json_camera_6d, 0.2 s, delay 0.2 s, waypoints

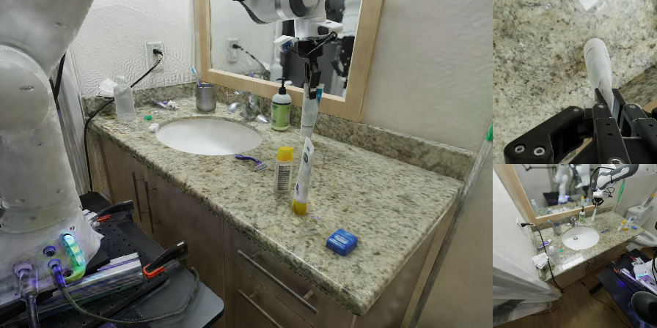R 205 -218 947, 12 89 44, -3 -45 90, 10. Camera 388, 2 -89 -45
{"arm": {"position": [0.205, -0.218, 0.947], "rotation": [-0.992, 0.121, 0.031, -0.027, -0.445, 0.895], "gripper": 0.010}}

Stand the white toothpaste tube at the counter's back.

{"arm": {"position": [0.214, -0.218, 0.948], "rotation": [-0.987, 0.157, 0.042, -0.033, -0.447, 0.894], "gripper": 0.000}}
